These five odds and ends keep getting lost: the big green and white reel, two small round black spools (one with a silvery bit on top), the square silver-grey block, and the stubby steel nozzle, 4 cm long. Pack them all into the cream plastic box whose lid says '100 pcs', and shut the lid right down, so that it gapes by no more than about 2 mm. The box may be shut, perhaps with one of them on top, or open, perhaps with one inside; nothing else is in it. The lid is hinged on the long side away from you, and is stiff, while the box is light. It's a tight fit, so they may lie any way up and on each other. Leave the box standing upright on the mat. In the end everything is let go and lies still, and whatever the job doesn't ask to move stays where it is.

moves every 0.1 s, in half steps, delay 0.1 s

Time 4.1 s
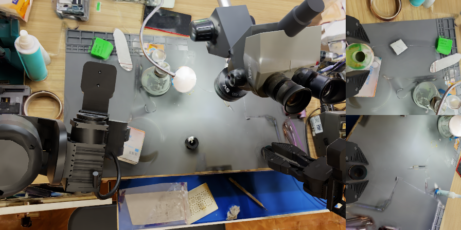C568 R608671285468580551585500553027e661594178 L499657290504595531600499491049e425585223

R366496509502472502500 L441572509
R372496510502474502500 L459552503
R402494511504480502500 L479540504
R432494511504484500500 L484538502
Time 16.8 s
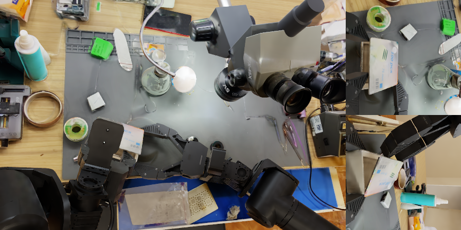C568 R518675283407528524525500597076e640625214 L507666278511589544597500476057e423582215

R506512499 L510466537
R504512498 L510470539
R504512498 L509476543
R504512498 L509482545
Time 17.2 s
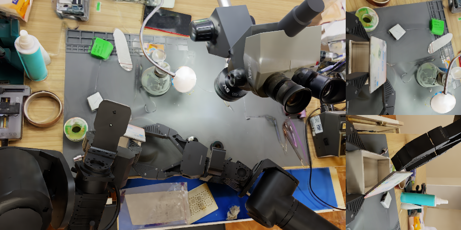C568 R518675283407528524525500597076e640625214 L509660285511589544597500475057e425586218

R504512498 L509486543
R504512498 L507490543
R505512494 L505492543
R503512494 L504496539
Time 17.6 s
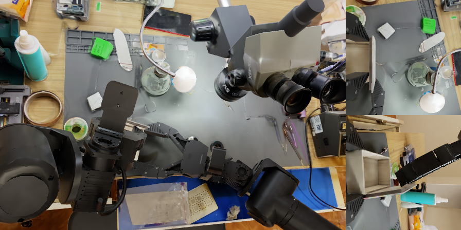C568 R519675284407528525526499597076e640625214 L511658291512589544597500475057e428591221

R503512492 L503498528
R503512492 L502500522
R501512490 L498498514
R501510490 L497498510
